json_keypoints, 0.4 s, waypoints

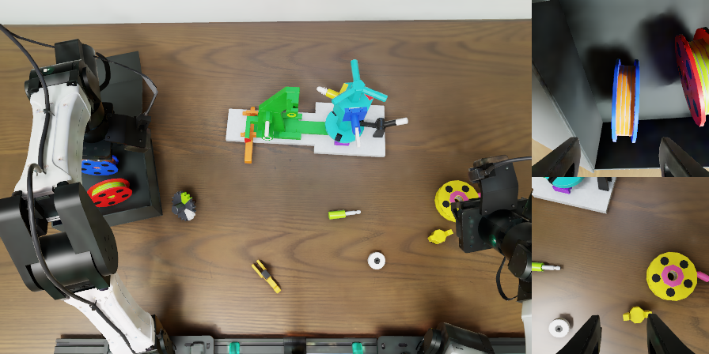R 235 -270 213, 56 11 -82, 19 -98 -1, 28. L 378 375 131, 3 22 -97, -100 -5 -4, 46. Camera 42 40 915, 33 2 -94, 0 -100 -2
{"right": {"points": [167.0, -283.3, 311.2, 230.1, -246.2, 213.1, 239.1, -293.0, 212.8]}, "left": {"points": [375.3, 347.8, 247.8, 345.2, 373.1, 129.7, 411.5, 376.4, 132.1]}}

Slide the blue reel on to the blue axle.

{"right": {"points": [167.6, -283.6, 311.6, 230.1, -245.9, 213.3, 239.4, -293.4, 212.9]}, "left": {"points": [377.4, 346.1, 238.7, 344.5, 371.0, 121.2, 411.2, 374.3, 122.2]}}
